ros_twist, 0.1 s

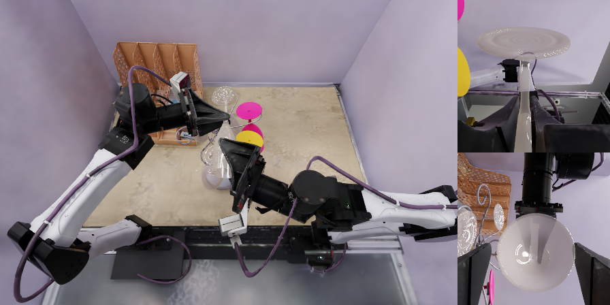R 111 18 435, 43 90 -5, -1 5 100, 88. L 215 20 437, 27 -96 -1, 4 0 100, 11. Camera -112 11 856, 48 -1 -87, -1 -100 0

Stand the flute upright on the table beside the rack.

right_twist: {linear: {x: -0.002, y: 0.000, z: -0.003}, angular: {x: 0.00, y: 0.00, z: 0.00}}
right_gripper: {position: 0.089}
left_twist: {linear: {x: 0.000, y: 0.000, z: 0.000}, angular: {x: 0.00, y: 0.00, z: 0.00}}
left_gripper: {position: 0.000}
